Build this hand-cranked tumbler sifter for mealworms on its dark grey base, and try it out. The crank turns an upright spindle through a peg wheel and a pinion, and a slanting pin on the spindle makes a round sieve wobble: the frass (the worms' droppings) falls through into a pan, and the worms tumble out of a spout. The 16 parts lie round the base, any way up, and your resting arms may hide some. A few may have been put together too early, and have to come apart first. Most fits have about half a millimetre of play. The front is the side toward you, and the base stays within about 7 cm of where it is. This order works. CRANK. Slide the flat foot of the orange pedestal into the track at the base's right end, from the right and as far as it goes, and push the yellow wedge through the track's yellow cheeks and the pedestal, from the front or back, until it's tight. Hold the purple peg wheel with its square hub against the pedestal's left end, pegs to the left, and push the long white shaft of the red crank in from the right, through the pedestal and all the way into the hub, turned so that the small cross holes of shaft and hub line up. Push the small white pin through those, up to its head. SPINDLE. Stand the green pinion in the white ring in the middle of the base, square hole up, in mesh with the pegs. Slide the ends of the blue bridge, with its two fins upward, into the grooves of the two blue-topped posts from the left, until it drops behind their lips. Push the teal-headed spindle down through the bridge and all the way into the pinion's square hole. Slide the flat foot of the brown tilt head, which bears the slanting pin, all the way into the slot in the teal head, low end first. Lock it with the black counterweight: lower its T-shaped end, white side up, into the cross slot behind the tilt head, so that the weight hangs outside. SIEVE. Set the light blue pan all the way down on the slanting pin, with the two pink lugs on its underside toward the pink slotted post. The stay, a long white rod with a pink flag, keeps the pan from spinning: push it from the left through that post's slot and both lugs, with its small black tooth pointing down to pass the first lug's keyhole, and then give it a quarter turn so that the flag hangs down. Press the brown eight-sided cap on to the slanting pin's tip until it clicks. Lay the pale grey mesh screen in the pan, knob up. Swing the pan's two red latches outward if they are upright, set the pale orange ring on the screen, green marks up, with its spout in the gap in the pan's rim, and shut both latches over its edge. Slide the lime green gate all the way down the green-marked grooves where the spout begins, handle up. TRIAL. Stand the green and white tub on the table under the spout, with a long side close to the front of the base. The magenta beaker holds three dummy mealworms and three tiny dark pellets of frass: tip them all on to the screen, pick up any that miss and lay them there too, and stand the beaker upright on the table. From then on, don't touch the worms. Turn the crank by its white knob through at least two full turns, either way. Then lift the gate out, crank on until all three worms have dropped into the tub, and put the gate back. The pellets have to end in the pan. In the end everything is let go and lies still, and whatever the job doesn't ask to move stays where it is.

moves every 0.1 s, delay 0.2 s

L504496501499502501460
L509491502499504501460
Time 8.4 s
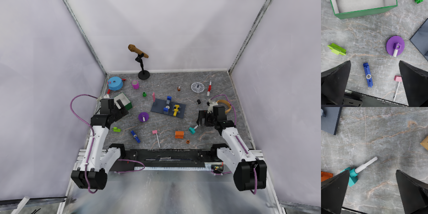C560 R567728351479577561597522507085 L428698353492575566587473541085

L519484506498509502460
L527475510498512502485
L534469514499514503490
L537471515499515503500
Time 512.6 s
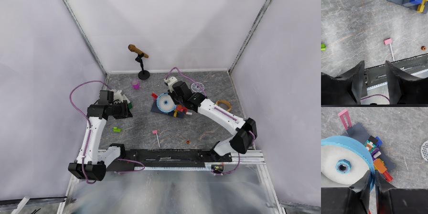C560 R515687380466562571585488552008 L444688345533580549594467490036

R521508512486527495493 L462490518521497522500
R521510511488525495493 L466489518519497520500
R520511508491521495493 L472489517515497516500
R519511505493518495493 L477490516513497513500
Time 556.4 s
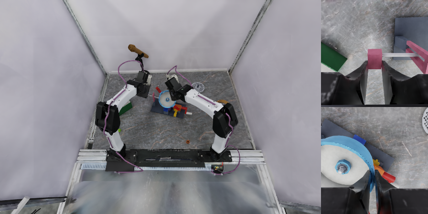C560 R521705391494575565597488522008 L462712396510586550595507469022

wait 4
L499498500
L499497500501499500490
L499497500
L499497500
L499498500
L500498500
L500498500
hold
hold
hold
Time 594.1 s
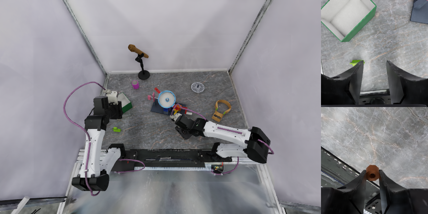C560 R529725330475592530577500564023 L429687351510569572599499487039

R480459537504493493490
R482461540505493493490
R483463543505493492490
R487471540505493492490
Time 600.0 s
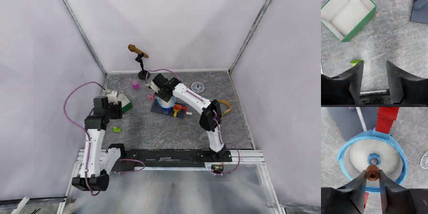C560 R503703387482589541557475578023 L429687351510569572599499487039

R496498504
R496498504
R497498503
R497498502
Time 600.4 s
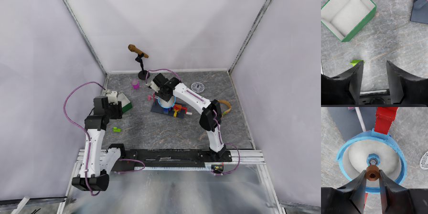C560 R503703388482589542556475579023 L429687351510569572599499487039

R498498501
R498498501
R499499501
R499498501
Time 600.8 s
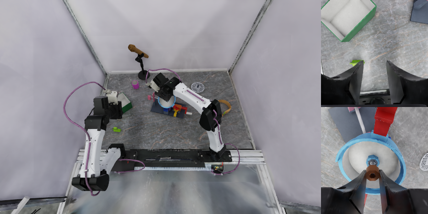C560 R503703388480589542556475579023 L429687351510569572599499487039

R499498501
hold
R498499500502501499490
R497501499502502499490
R498502499502501499490
R499502500501500499490
R500503499
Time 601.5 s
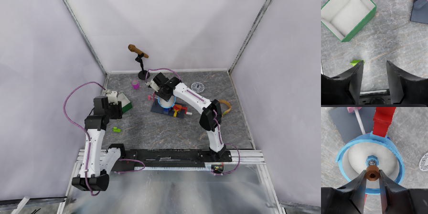C560 R503702389480588542557475579023 L429687351510569572599499487039

R500503499
R500503498
R500503498
R501503498
R501503498
R501503498
R500503498
R500503498
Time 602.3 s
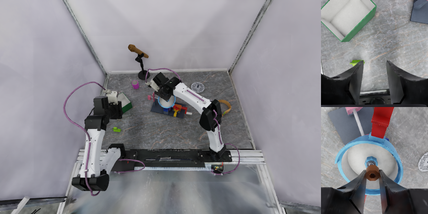C560 R503702389480588543557474578023 L429687351510569572599499487039

R501504498
R501504499
R502503499
hold
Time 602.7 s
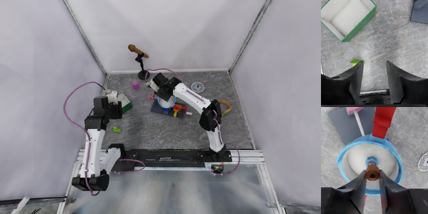C560 R502702389480588544556474578023 L429687351510569572599499487039

hold
R501501501
R502501501
R502502501
R502502501499501500490
R502501502
R501500502
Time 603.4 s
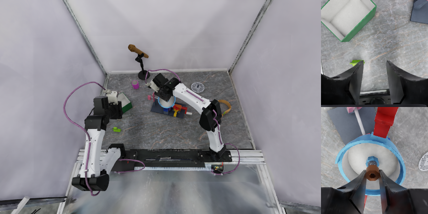C560 R503703388481588543556474578023 L429687351510569572599499487039

R501500502
hold
R501500502
hold
R500501501
R499502501
R500504502
R500505502
R500506502
R500506501
R501505501
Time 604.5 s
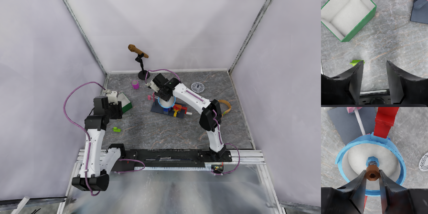C560 R502704389481588543556474578023 L429687351510569572599499487039

R501504501
R501504501
R501504501
R501504501
R501504500
R500503500
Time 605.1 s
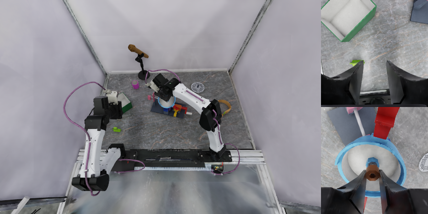C560 R503704389481588543556474578023 L429687351510569572599499487039

R500502500
hold
hold
R500504501
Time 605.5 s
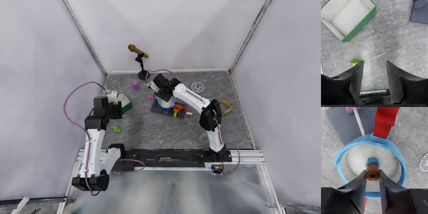C560 R503705389481588543557474578023 L429687351510569572599499487039

R500506502
R500507502
R500507502
R500508502
R500509502
R499506502
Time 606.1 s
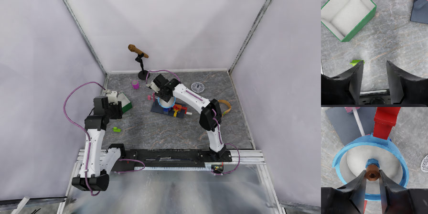C560 R503707389481589542557475578023 L429687351510569572599499487039

R500503500
R500503500
R500503500
R500503500
R500503500
R500503500
R500503500
R504511498498500497490
R507519496495501495490
R510523496494501493490
R512528495493501492490
R514532494492502491490
R516537494491502489490
R516537494491502489490
R516536494491502489490
R506519496496501494490
R496501499500499499490
R494496500501499501490
R491490500502499502490
R494493500
R496496500501500501490
R499498501
R500500500500500500490
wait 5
R499498500
R500495500501500501490
R500495500
R499496500
R500498500
R500500500500500500490
R500500500500500500515
R500500500500500500515
R500500500500500500515
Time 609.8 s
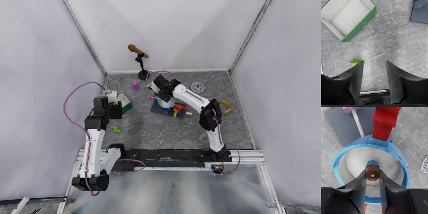C560 R503708390481588543557475578023 L429687351510569572599499487039

hold
hold
hold
hold
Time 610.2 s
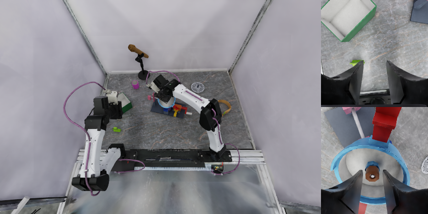C560 R503708390480588543557475578037 L429687351510569572599499487039

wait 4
R501491498501501500500
R502482496501501501500
R504475493501502501500
R507467492501503502500
R514455494502506503488
R521445497503508505488
R529437499503511506491
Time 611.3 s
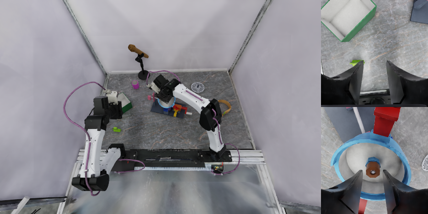C560 R504707388482590541557475578036 L429687351510569572599499487039

R538431502503514507500
R543438508502518507500
R545450512501521507500
R535467506500517505500
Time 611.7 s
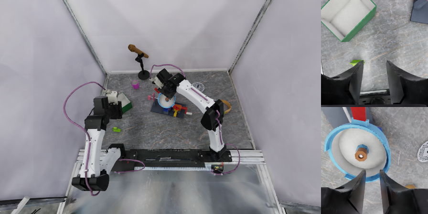C560 R511696390484589543564476573026 L429687351510569572599499487039

R530480511500517506500
R526488518501517507500
R522488522502516507500
R522498526502516507500
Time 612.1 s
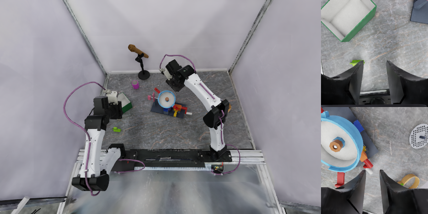C560 R523689394488589545577479561026 L429687351510569572599499487039

R521509528501516506500
R520520527499516505500
R512517521499512504500
R512522523500511504500
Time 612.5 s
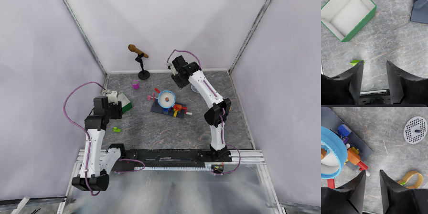C560 R531690401491588547586483549026 L429687351510569572599499487039

R512522525501511505500
R516524530502513506500
R520526534503515506500
R521529534503515506500
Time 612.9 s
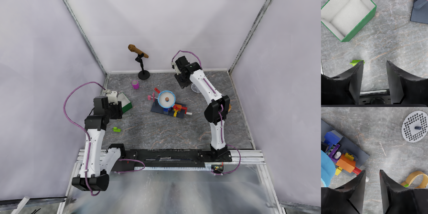C560 R536698406495589545590485540026 L429687351510569572599499487039

R519530532503514505500
R510519524503510505500
R512518524504510505500
R515520524504511505500
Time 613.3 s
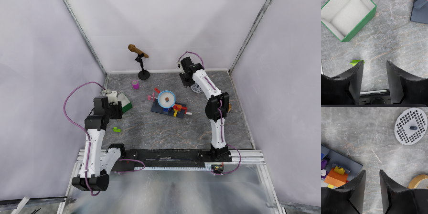C560 R544708414498589545595488527026 L429687351510569572599499487039

R521525526504513505500
R517520522503510504500
R519521521502511504500
R520520521503511504500
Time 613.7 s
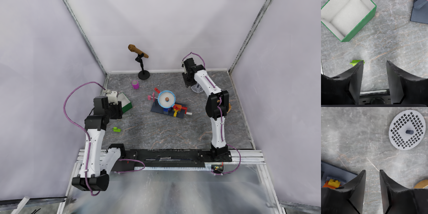C560 R550715420500589547598490518026 L429687351510569572599499487039

R524522523504513505500
R531525524504514505500
R535525524503516505500
R532521522503515505500
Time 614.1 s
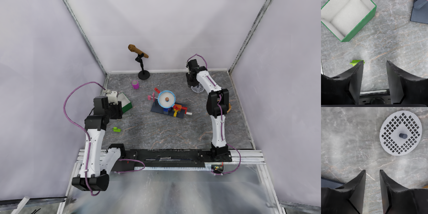C560 R557722424502588547599493509026 L429687351510569572599499487039

R528512522505513505500
R522502522506511505500
R518495522508509505500
R514492520507508504500
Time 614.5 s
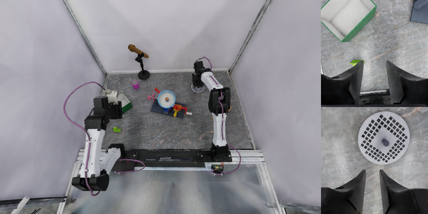C560 R568731428506589545600495495026 L429687351510569572599499487039

R512491519507507503500
R510490517507506503500
R509489516506506503500
R508488516506505502500
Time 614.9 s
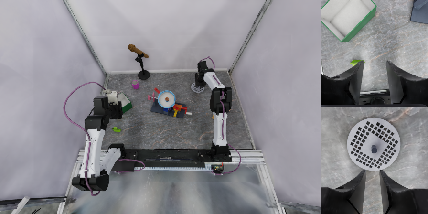C560 R573733430508588546599498488026 L429687351510569572599499487039

R504491512505503502500
R500493509504501501500
R498494506503500500500
R498494506
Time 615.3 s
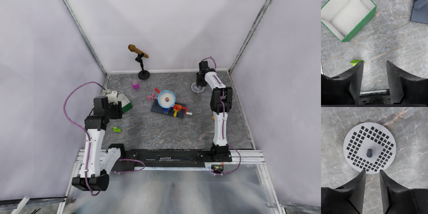C560 R575733431508588547599499486026 L429687351510569572599499487039

R498494505
R498494505
R499494505
R499494505
R500494506
R500494505
R500494505
R500495504
R500495503
R500496503
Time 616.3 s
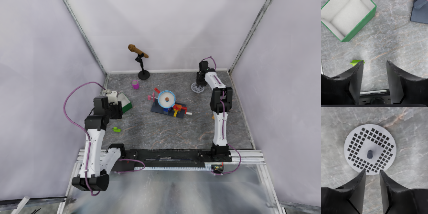C560 R575733432508587548599499486026 L429687351510569572599499487039

R500496502
R501496502
R501496502
R501497502
R500497501
hold
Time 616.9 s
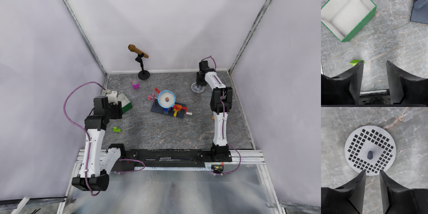C560 R575733433508587549599499486026 L429687351510569572599499487039

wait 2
R500501501500496500500
R500503502500493499500
R498509506500490499500
R496514509500487500500
R495515508499489500500
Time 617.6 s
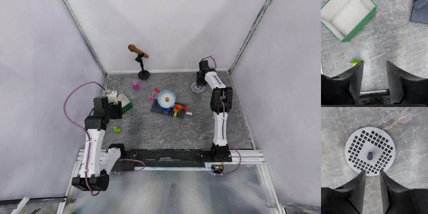C560 R575732433508586550599499486026 L429687351510569572599499487039

R497519507499491500500
R499519505498494500500
R499517506499495501500
R499516506499496501500
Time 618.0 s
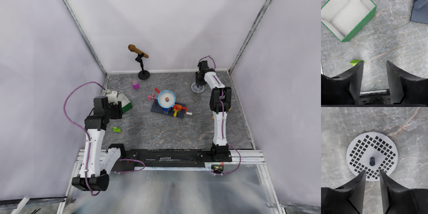C560 R574735436505586551600498493026 L429687351510569572599499487039

R500514505499496501500
R500514504499497501500
R501514505499497500500
R501514505499497500500
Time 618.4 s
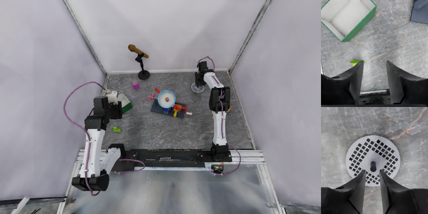C560 R574737438504586551600498494026 L429687351510569572599499487039

R500512503499498501500
R500510501
R500508500
R500507500
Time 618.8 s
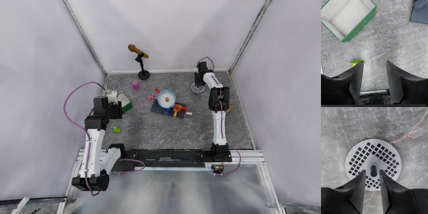C560 R574739439504586551600499494026 L429687351510569572599499487039

R500508500
R500508500
R501507499
R501505499
R501502499
hold
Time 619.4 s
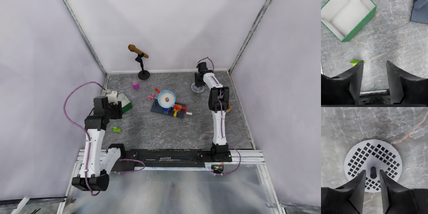C560 R574741439504586550600499495026 L429687351510569572599499487039

hold
R499501499500500500475
R499501499499501500475
R499501499499501500485
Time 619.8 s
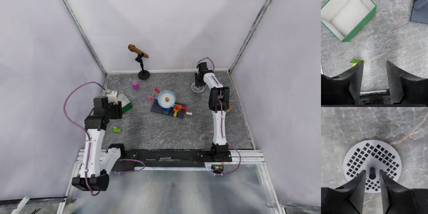C560 R574741439503586550600499496021 L429687351510569572599499487039

R500501499499501500490
R499501499499501501490
R499501499499500501490
R499501498
R500501498
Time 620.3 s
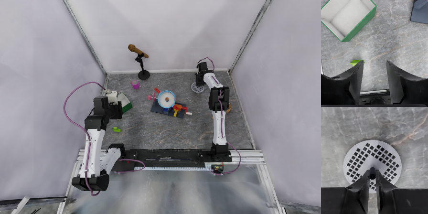C560 R574741439503586551600499496011 L429687351510569572599499487039

R500501498
R500501498
hold
R500501498
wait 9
R500489497
R500478496
R492464495500498499490
R484449497502496498490
